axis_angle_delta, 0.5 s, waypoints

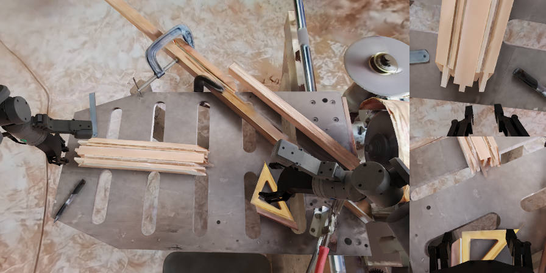R 349 -129 145, 25 62 -74, 92 -38 0, 72. L 439 439 77, 0 -3 -100, -98 -22 0, 29. Camera 140 -3 863, 42 4 -91, 2 -100 -4

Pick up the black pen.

left position: -8.0 -1.9 1.2; rotation: 0.07 0.03 1.00 28.7; gripper: 3.0
